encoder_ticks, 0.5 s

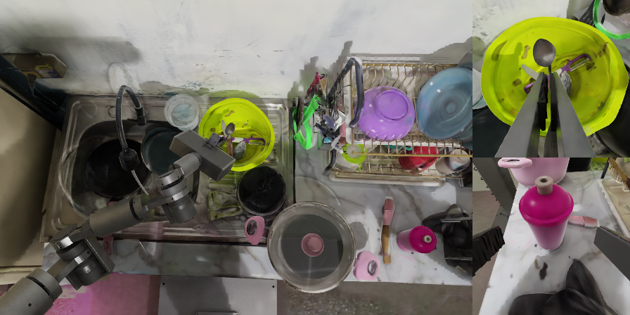R joints 81 -34 -39 -63 87 123 -103, 323 -683 268, 1 81 -59, 100 -4 -3, 96. L joints 39 96 -33 -64 -12 71 -38, 601 -27 274, 55 -39 -74, -56 -83 2, 3. Camera 253 -77 1362, 26 1 -96, 2 -100 0
2973,1656,1601,1335,3032,3447,879,96,2489,3146,1674,1324,1916,2857,1614,3

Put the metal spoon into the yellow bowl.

2973,1656,1601,1335,3032,3447,879,96,2439,3195,1708,1558,1838,2674,1712,0
